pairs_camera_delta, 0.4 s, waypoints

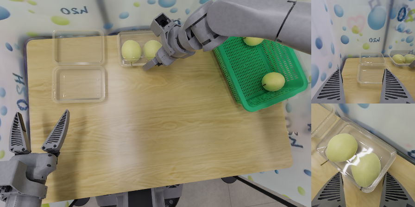R 3 -174 709, -31 -3 95, 72 -65 22, 119. L -319 32 526, -10 -87 49, 99 -6 10, 119. Base. Camera 712, 10 -12 -99

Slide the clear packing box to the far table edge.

R: position x=-3 y=-8 z=+1 rotation rx=-0.1 ry=-0.1 rz=+0.0 grip=+1 | L: position x=+0 y=+0 z=+0 grip=-1 | base forward=+0 left=+0 turn_left=+0.0
